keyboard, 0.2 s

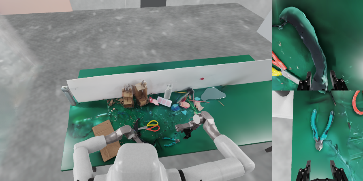R 376 1107 470, -24 97 -5, -18 0 98, 45. L 3 1205 488, 25 95 19, -76 31 -57, 44. Camera 1236, -1 76 65, 100 1 0

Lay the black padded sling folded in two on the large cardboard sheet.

L> d1 f2 x44
